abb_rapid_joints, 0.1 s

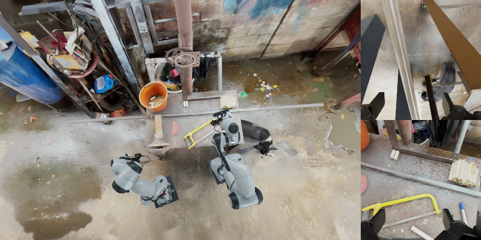R joints -7 -64 -5 -159 -1 123 -9, 344 -369 404, 47 -2 -88, -2 -100 1, 90. L joints 29 15 3 -151 -38 133 -2, 296 388 9, -8 -57 -82, 94 -33 13, 89. Camera 4 -6 1889, 29 -5 -96, -34 -94 -6
T_ROB_R: MoveAbsJ [-6.6,-63.7,-5.5,-159.3,-1.0,122.9,-9.0], vmax, fine, tool0;
T_ROB_R: g_MoveTo 89.6;
T_ROB_L: MoveAbsJ [28.7,14.8,2.9,-150.6,-38.3,132.9,-2.2], vmax, fine, tool0;
T_ROB_L: g_MoveTo 88.9;

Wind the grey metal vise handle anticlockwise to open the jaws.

T_ROB_L: MoveAbsJ [30.4,21.2,2.2,-148.5,-42.1,132.9,-3.9], vmax, fine, tool0;
T_ROB_L: g_MoveTo 89.6;
